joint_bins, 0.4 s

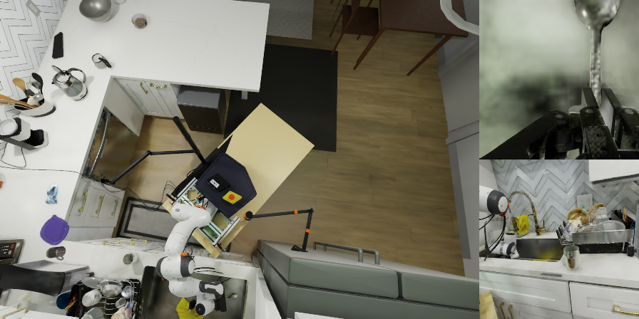R joints 28 48 25 -115 -8 165 90, 312 522 -222, -17 25 -95, 61 78 10, 12. Camera -145 292 1781, -21 -19 -96, -68 74 0

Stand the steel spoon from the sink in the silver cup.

114 103 139 107 132 124 126 0
